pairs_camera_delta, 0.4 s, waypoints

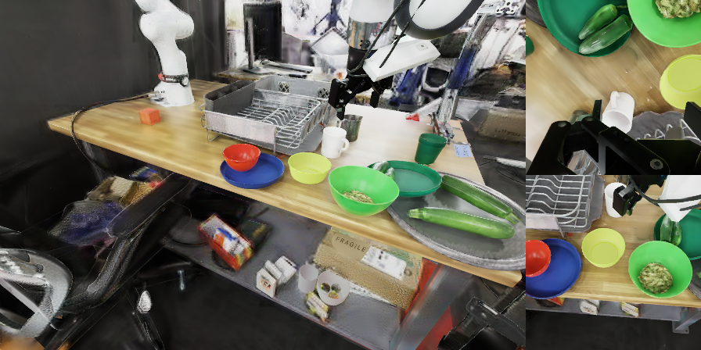R 230 -153 622, 13 65 75, -92 36 -15, 89. Camera 404, 2 -84 -55

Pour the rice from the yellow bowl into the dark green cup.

position x=+6 y=-18 z=+3 rotation rx=-0.3 ry=-0.6 rz=+0.4 grip=-1
